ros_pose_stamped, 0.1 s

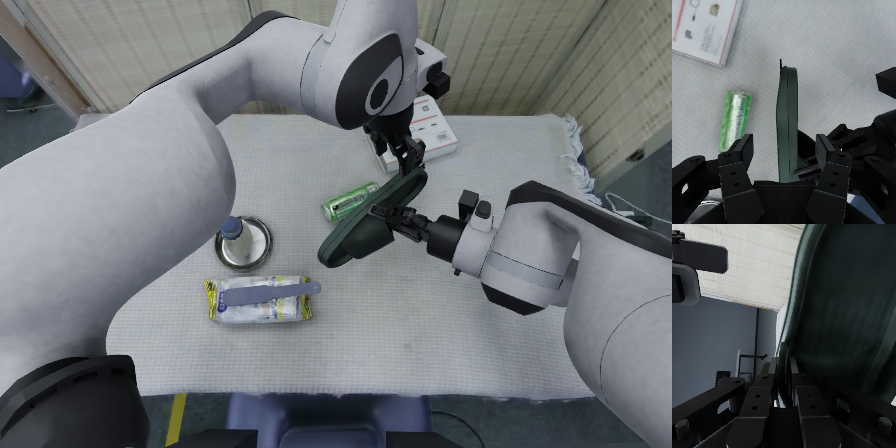R 497 -112 220, 46 84 -27, 3 -32 -95, 9. L 571 -128 296, -8 -20 -98, -78 -60 19, 55. Camera 213 -28 869, 37 0 -93, 1 -100 1
right_pose: {position: {x: 0.4971, y: -0.1120, z: 0.2205}, orientation: {x: -0.787, y: 0.126, z: -0.203, w: 0.569}}
right_gripper: {position: 0.0088}
left_pose: {position: {x: 0.5712, y: -0.1284, z: 0.2961}, orientation: {x: 0.895, y: -0.433, z: 0.009, w: 0.110}}
left_gripper: {position: 0.0553}

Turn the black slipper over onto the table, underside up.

right_pose: {position: {x: 0.5061, y: -0.1186, z: 0.2216}, orientation: {x: -0.776, y: 0.129, z: -0.222, w: 0.576}}
right_gripper: {position: 0.0000}
left_pose: {position: {x: 0.5713, y: -0.1285, z: 0.2961}, orientation: {x: 0.894, y: -0.434, z: 0.009, w: 0.110}}
left_gripper: {position: 0.0550}
